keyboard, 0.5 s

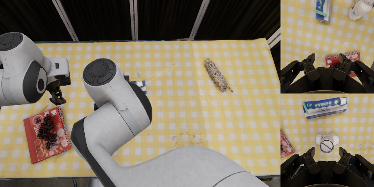R -83 654 183, 0 100 1, 100 0 -1, 70. L -322 694 284, 0 100 -1, 24 -1 -97, 70. Camera 864, -1 93 37, 100 1 0

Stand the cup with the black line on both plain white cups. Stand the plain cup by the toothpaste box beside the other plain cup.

R> r11 L> x1
